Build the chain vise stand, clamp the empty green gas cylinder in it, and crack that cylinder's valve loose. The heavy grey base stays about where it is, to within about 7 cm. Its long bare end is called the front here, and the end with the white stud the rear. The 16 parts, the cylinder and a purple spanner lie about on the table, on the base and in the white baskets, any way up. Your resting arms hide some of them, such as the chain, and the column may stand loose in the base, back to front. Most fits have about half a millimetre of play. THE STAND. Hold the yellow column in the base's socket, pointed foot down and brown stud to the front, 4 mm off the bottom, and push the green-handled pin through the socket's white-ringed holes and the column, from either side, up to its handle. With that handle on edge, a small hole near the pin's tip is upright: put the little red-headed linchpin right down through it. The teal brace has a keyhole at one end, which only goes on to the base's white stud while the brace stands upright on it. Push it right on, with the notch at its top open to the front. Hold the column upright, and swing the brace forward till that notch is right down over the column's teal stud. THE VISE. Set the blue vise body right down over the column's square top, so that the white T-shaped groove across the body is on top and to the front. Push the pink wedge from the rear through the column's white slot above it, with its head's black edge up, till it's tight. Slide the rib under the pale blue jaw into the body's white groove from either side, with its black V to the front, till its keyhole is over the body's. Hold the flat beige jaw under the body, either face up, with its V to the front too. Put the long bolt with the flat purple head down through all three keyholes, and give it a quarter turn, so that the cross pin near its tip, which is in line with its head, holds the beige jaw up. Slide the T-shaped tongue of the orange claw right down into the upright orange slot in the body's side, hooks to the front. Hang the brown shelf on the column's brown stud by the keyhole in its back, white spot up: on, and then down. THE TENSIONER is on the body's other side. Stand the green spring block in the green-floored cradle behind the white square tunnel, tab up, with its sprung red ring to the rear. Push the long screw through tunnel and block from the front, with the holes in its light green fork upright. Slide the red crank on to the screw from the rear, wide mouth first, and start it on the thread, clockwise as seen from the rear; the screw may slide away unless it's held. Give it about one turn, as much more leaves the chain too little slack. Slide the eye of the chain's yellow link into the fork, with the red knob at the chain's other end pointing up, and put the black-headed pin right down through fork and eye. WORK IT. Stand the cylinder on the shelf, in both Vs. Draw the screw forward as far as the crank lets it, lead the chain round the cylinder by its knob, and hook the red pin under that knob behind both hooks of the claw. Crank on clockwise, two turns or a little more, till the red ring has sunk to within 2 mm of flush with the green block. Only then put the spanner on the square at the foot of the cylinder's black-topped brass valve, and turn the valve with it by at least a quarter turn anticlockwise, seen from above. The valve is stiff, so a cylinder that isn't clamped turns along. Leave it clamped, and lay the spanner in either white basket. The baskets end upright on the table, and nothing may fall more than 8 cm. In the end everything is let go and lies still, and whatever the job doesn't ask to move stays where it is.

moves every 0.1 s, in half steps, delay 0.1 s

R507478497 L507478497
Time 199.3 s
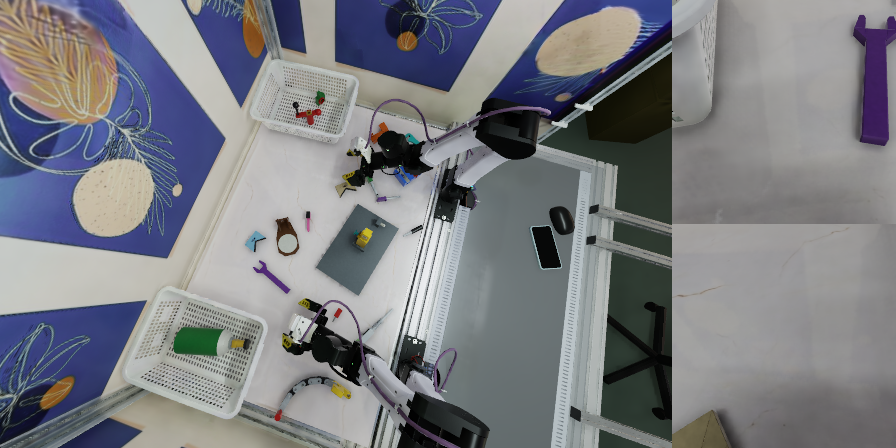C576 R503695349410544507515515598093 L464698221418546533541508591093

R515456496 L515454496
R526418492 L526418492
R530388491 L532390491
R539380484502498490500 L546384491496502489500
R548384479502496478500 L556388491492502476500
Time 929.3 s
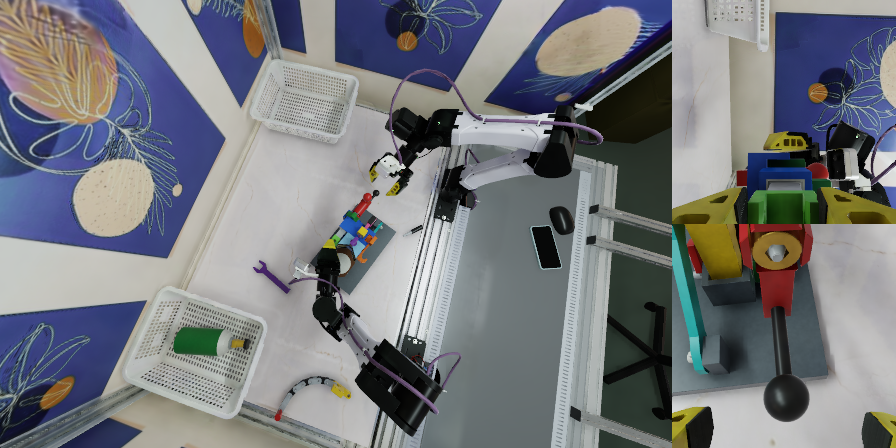C576 R530679320447562442428504569058 L494674279505501600497400501028

R496506501502498512500
R495502503502498512500
R493494503502498512500
R493492503502498512500
R495492503502498511500
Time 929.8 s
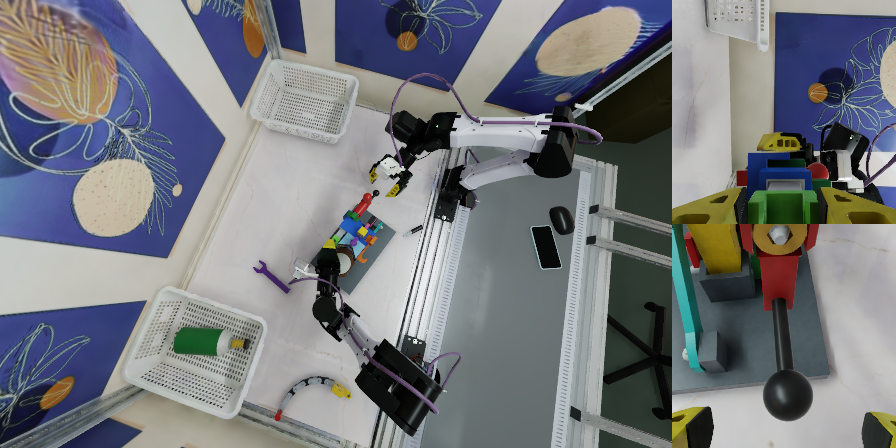C576 R530681320447562442428502569058 L494674279505501600497400501028

R498494502502498511500
R498494502501498508500
R498494502501498508500
R498494502501498506500
hold
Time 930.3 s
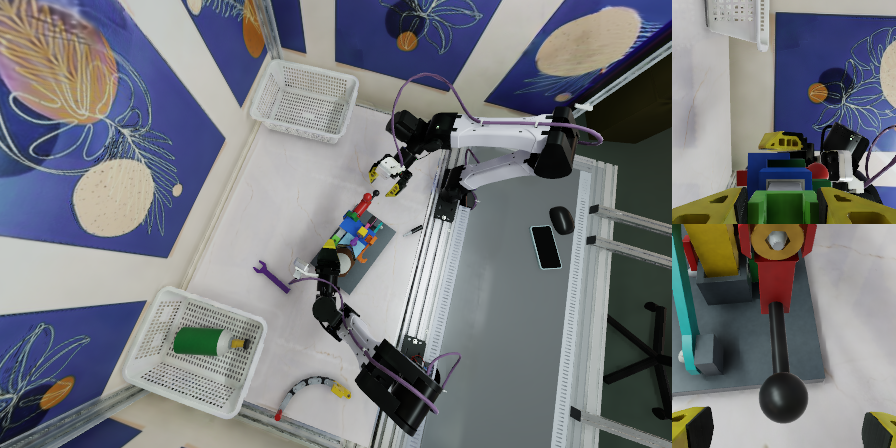C576 R530681320445560442427500569058 L494674279505501600497400501028

hold
hold
hold
hold
R497506495500500500492
R493510491500500500492
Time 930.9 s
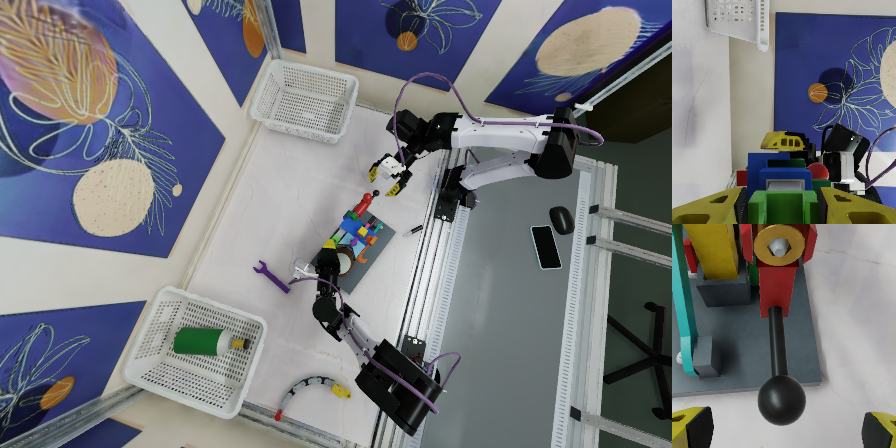C576 R530680320444559442427498568056 L494674279505501600497400501028

R492512489500502498495
R488512488
R486512486
R485514490
R487514494503506496500
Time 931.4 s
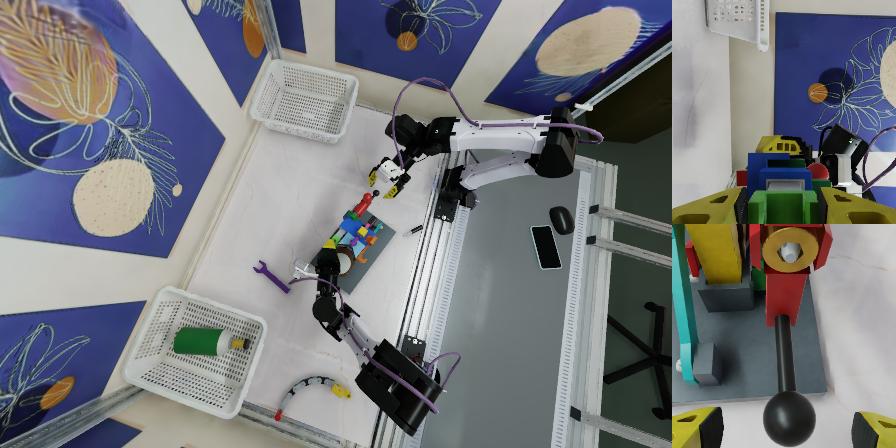C576 R529682318444558440426498567050 L494674279505501600497400501028

R490512500503506496500
R491510503503506496500
R493510505503506494500
R495510503503506494500
R495510503503504494500
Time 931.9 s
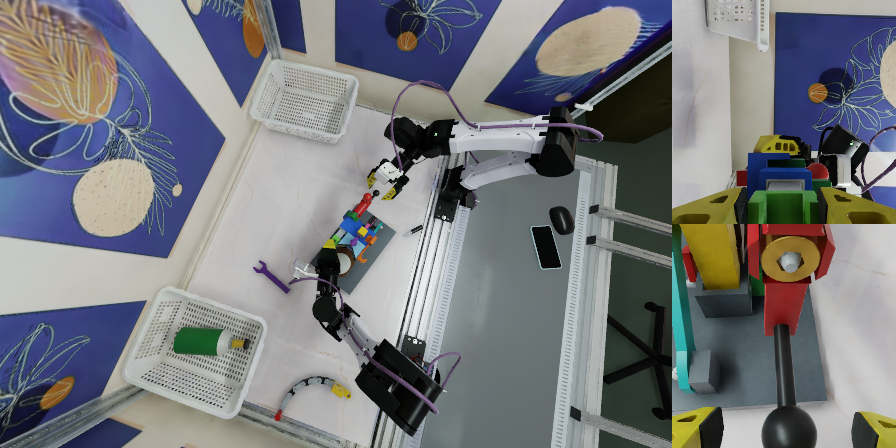C576 R528682317443557441426497568050 L494674279505501600497400501028

R497508504503504494500
R497508504
R498506502
R498504500
hold
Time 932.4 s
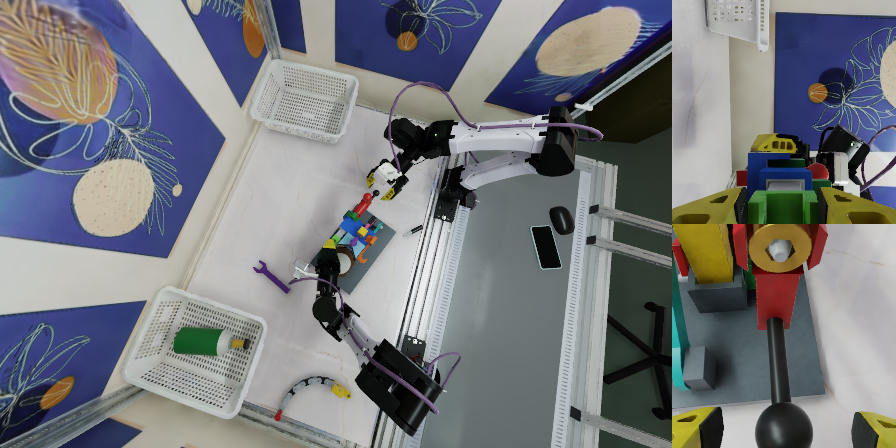C576 R527683318444560443428498569050 L494674279505501600497400501028

hold
hold
R498498500500498502460
R498496500500500502460
R500496500500500502469
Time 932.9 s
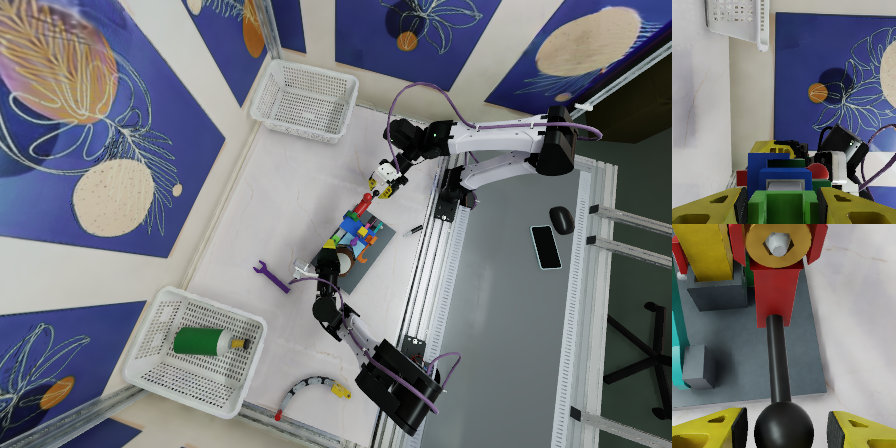C576 R527684318444560443428499569026 L494674279505501600497400501028

R500496500500500502480
R500496500500498502480
R500496500500498502480
hold
hold
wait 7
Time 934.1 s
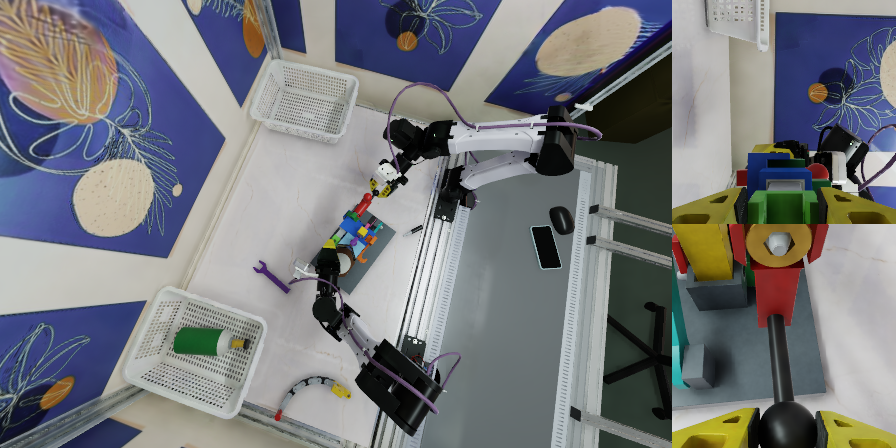C576 R527684318444560443428498569021 L494674279505501600497400501028

hold
hold
hold
hold
hold
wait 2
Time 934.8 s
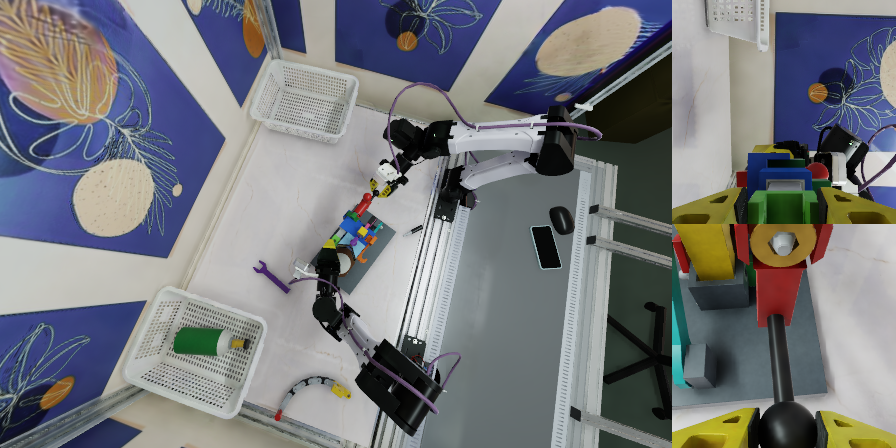C576 R528684317444560443427498569021 L494674279505501600497400501028

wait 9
R501502494
R506504487
R513502482
R518498477
R525494472
R527490470
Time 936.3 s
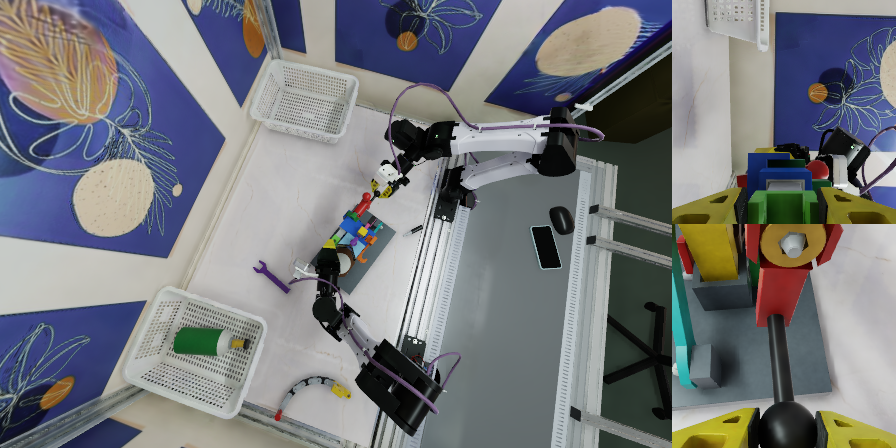C576 R529683316444561443428499569021 L494674279505501600497400501028

R525486472
R521484473
R516480476
R514478478
R511474482
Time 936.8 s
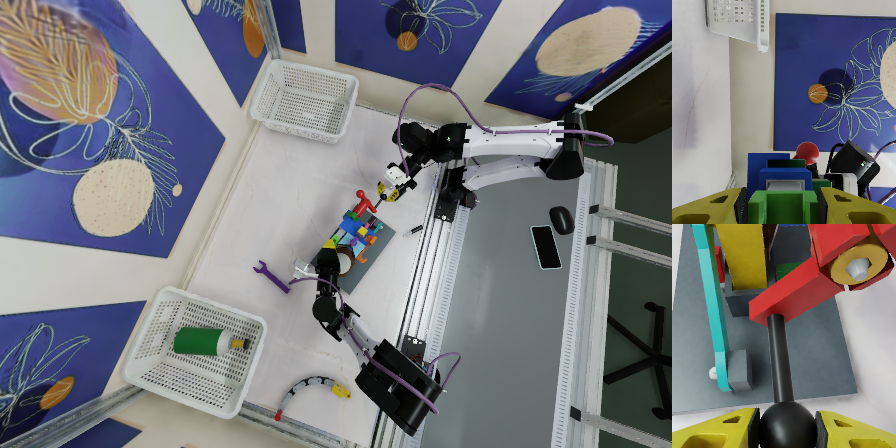C576 R533680313445560443428500570021 L494674279505501600497400501028

R511472484
R507468485
R504466487
R502464490
R499462494503498507490
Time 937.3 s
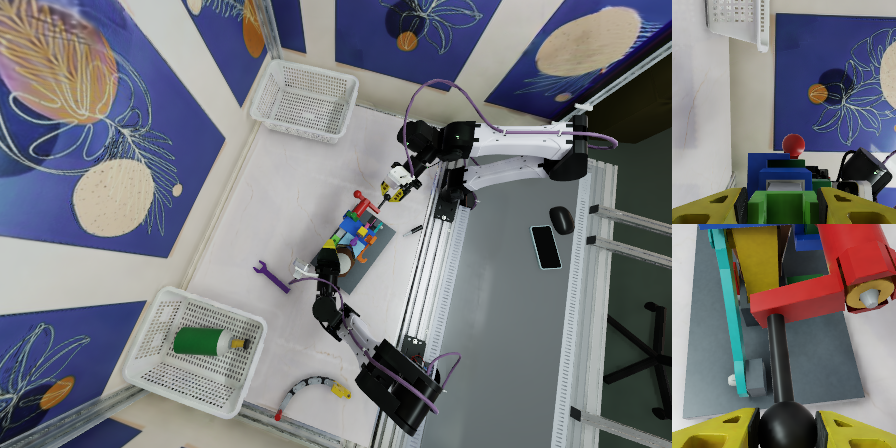C576 R535675311445561443429501570021 L494674279505501600497400501028

R494462497503498507490
R492464499503498507490
R488468502503498507490
R485472504
R485480506
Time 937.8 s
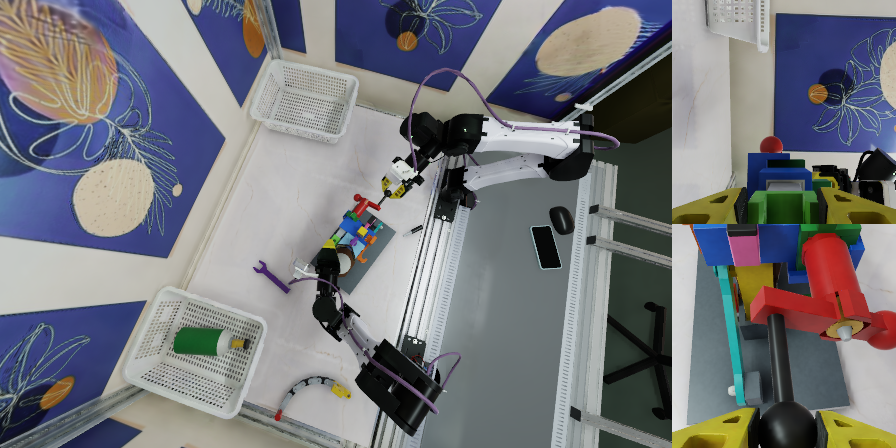C576 R533668312443560444429499570021 L494674279505501600497400501028

R483484507
R485488508
R485492506
R492498501
R499504496
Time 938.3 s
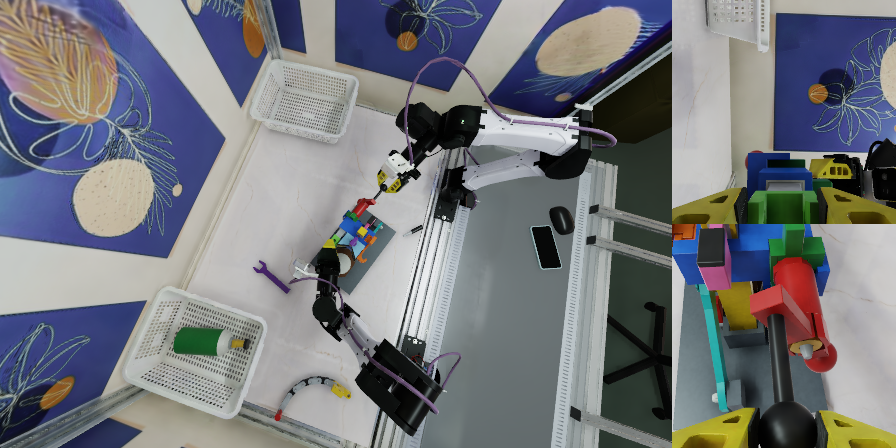C576 R530664314442560444429498571021 L494674279505501600497400501028

R503506492
R503506492
R503506492
R503506492
R503506492
R503506492
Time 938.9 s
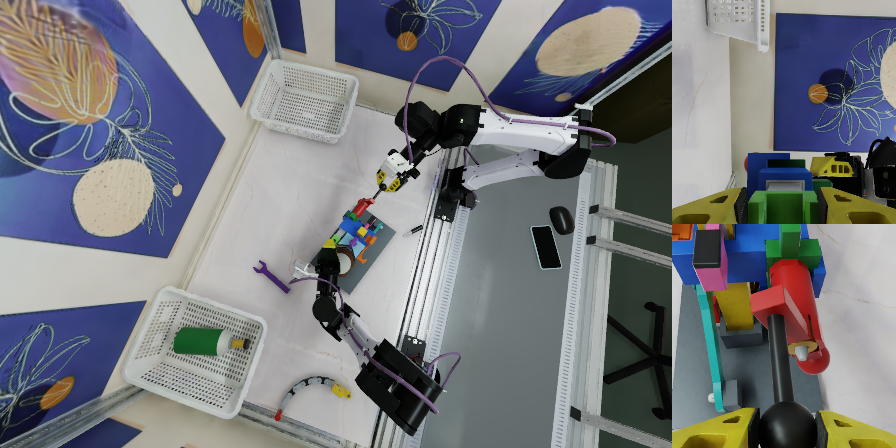C576 R529663314442560444429497570021 L494674279505501600497400501028

R503506494
R503506494 L502498500500500500522
R503506494 L502498498500500500522
R503506494 L502500498500500500519
R502508500 L497504493
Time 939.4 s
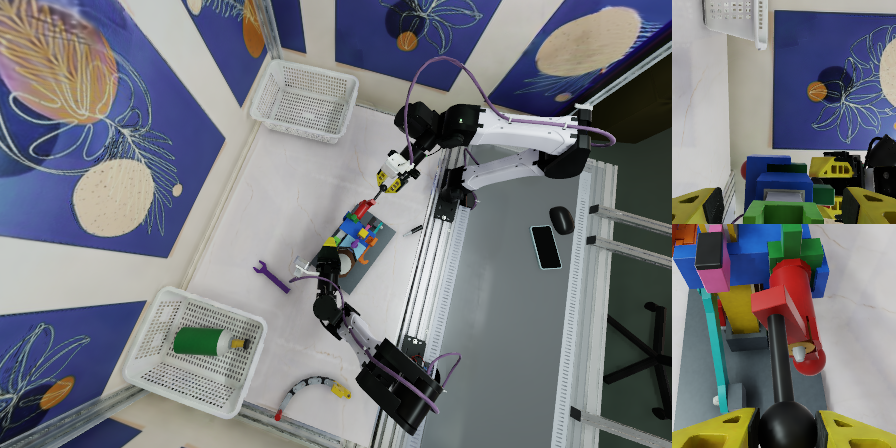C576 R530663314443559442428498569021 L494673280506500600497400501049

R502508500 L497504493
R500506502 L497504493
R493500507 L496504475
R486494512502500498490 L497504457
R477492518 L485504445494494499500
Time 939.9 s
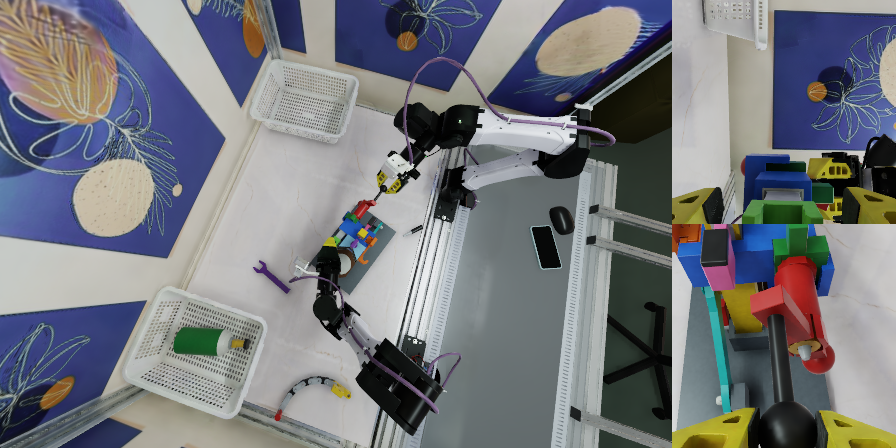C576 R530664313445559441427499568021 L494673279506501600497400501049

R471486526 L475498443490492500500
R471486530 L447492451482484501500
R473492528 L434500457474478500500
R471498530 L424512459462474498500
R469502531 L417518460456470499500
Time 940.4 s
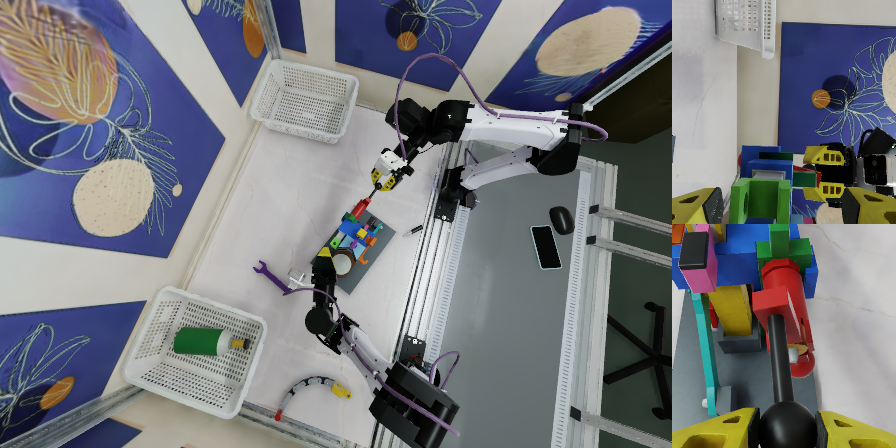C576 R526664315446559440425499567021 L490670272502507600497400507049

R469508531502506500490 L419530450448466498500
R468514533504506499490 L421542440441464499500
R468520533506506499490 L428558430438466498500
R470526534507508497490 L434564422433468499500
R475532530507508497490 L443570414431472501495
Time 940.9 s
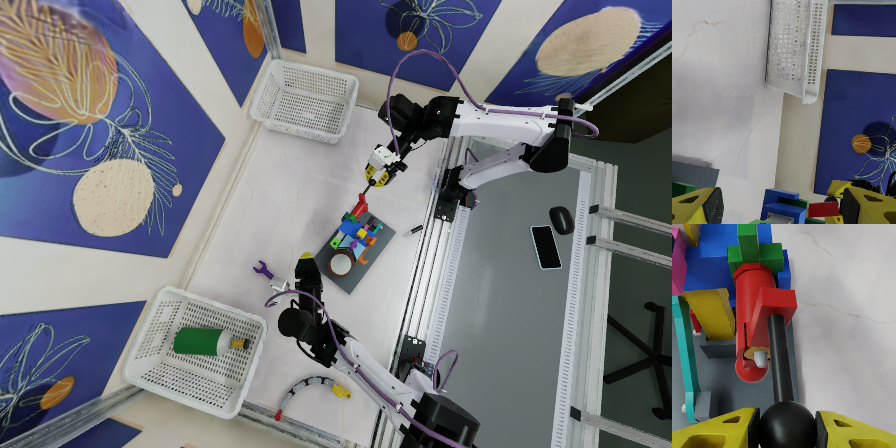C576 R521664319445556438425499566021 L478669266488531594497405531049

R479538527507508495490 L450570409431478503495
R484544524507506493490 L455568402430482505500
R488550524505508493490 L458566396430486505500
R495554519504508490490 L465568389428492505500
R499558516504508488490 L472572384427496500500
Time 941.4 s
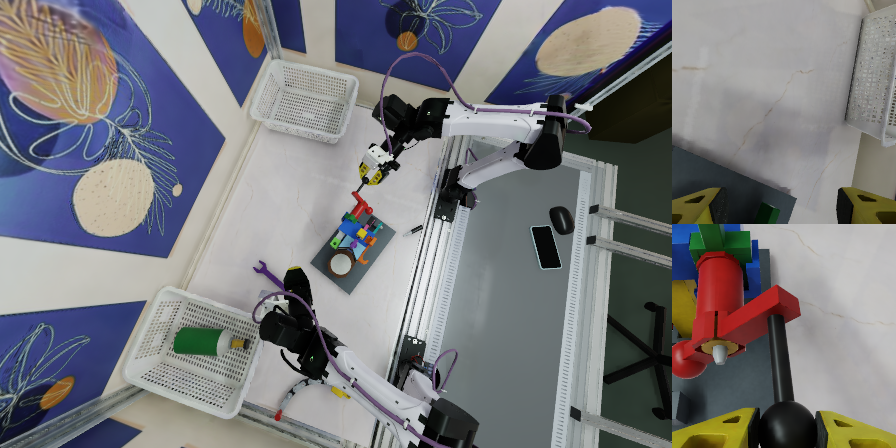C576 R517668321443556440425495566021 L469674254477559578497420560045

R506560511502506486490 L482576377425502498500
R513562506503506484490 L493576371426506494500
R518560503501506484490 L505566367427510490500
R522558500501506482490 L514556363429514488500
R522550500499506480490 L518548391443510487500
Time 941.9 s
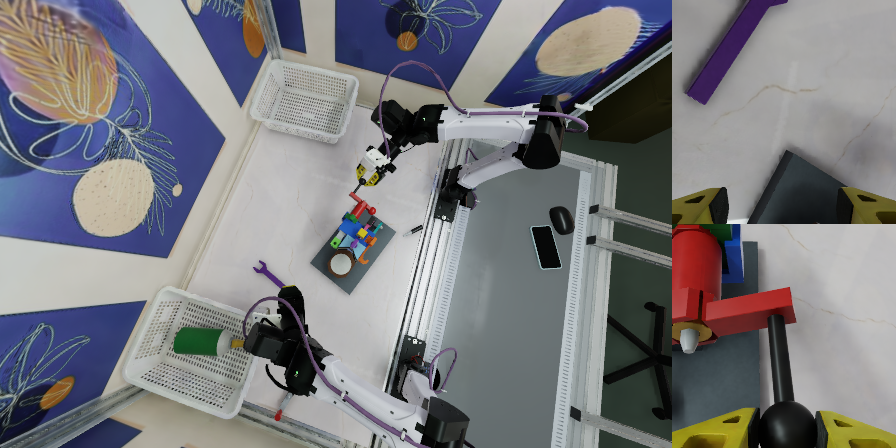C576 R516672322440554441426491567021 L465679238475580554501445583045

R522542500499506480490 L528544391446514485500
R525538498498506477490 L535540386444516481500
R525538498498506477490 L531534396452514482500
R525536498498506477490 L536530390453516480500
R525536498498506477490 L547528386451520476500
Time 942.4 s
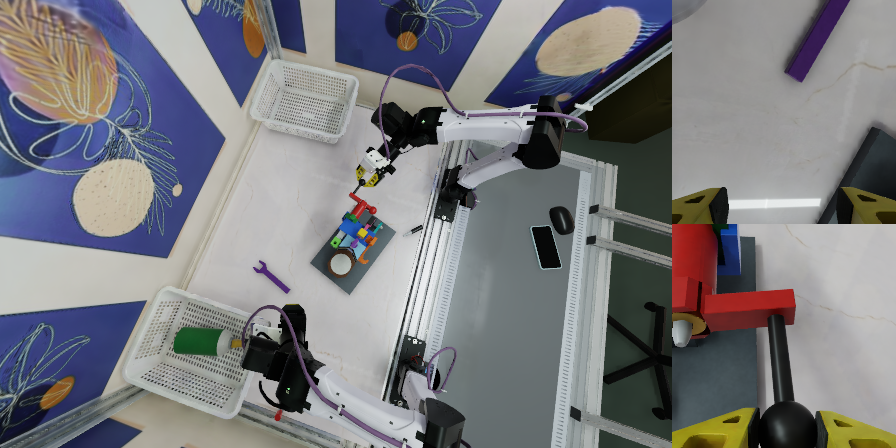C576 R516674322440554441426491567021 L467680224480591535508466594045

R523532498497504479490 L545524396456518474500
R519524497499504484490 L552522391454520472500
R514516498500502488490 L561524386455522468500
R504502503 L562524395458520469500
R497494508 L566522393459524465500
